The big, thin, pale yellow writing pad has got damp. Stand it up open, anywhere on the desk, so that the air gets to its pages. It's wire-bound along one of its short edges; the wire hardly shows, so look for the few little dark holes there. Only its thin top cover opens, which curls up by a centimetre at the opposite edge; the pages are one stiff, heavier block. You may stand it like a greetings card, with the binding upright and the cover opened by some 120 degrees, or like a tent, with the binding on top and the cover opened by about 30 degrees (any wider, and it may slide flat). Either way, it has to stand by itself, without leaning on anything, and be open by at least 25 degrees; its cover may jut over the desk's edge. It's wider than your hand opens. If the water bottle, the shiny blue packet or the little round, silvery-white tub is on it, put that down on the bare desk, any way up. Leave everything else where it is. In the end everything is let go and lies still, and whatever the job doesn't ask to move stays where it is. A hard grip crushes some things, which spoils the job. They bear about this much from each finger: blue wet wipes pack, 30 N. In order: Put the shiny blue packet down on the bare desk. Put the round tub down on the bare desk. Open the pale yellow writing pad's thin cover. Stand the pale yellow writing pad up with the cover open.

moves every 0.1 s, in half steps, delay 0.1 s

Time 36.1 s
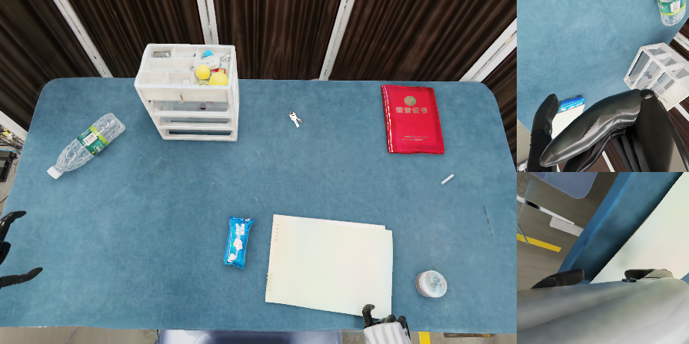C569 R571710233512587549446465577048e588635167 L391661267553568550482451585102e375592189

R499510501
R500500500
R500500500500500500500
hold
hold
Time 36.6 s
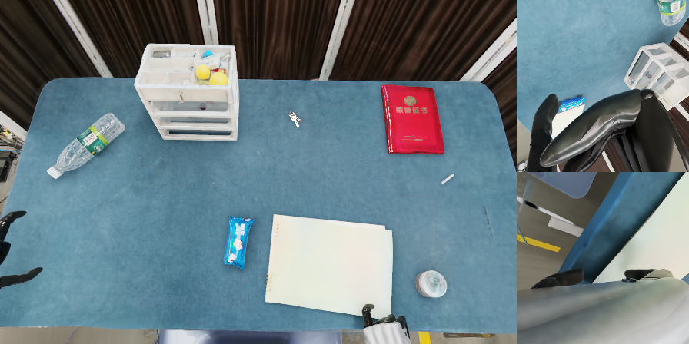C569 R571710233512586549446464576048e586636167 L391661267553568550482451585102e375592189

hold
hold
R499500510
R497500520497500500500
R503500525
R507500524
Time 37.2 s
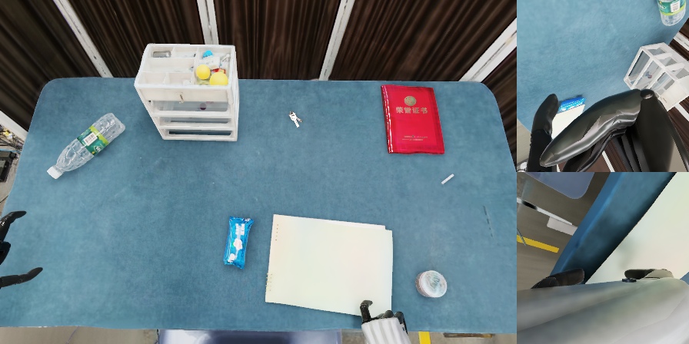C569 R570710237511587549446464576048e588636169 L391661267553568550482451585102e375592189

R506496514
R504492504
R504486499501500499500
R503482497506498497500
R500468497508496494500
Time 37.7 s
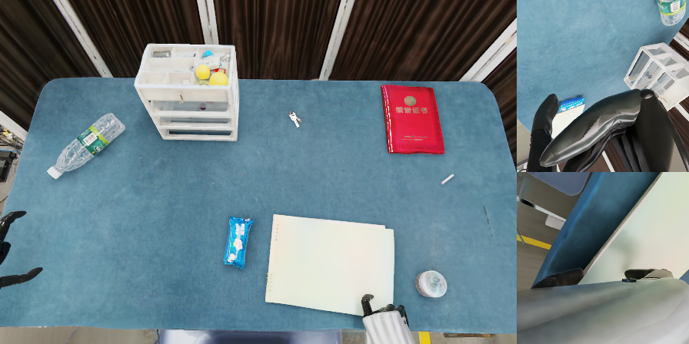C569 R571708239512586550446464576048e590634170 L391661267553568550482451585102e375592189

R497454497510494493500
R493442496513492493500
R490438496517492492500
R493462496510496496500
R499490496
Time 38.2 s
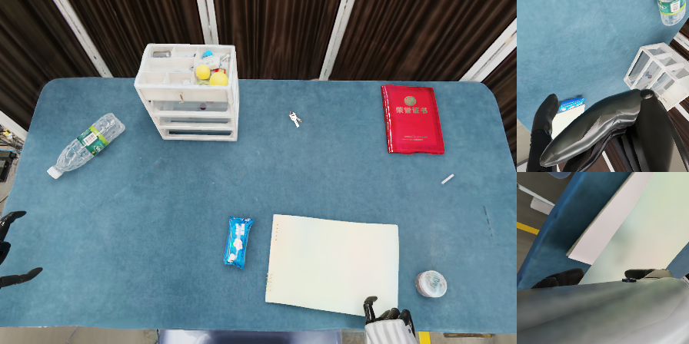C569 R569696238514579559440459568049e594629168 L391661267553568550482451585102e375592189

hold
hold
hold
R493476499507496496500
R483452500514492492500
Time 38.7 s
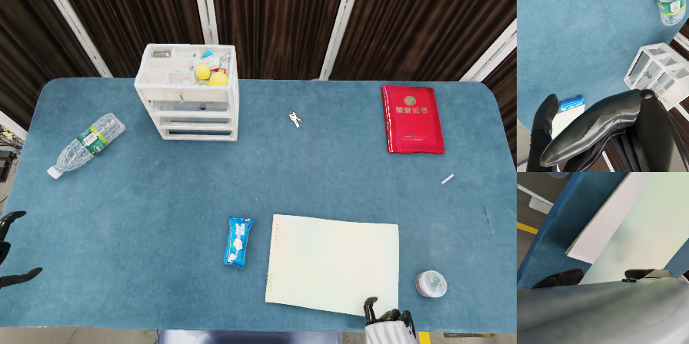C569 R569694238514578561439459568049e595629168 L391661267553568550482451585102e375592189

R465432501524488490496
R453426501530486487500
R442434501531484486492
R441444503531484486493
R435452503531484486491
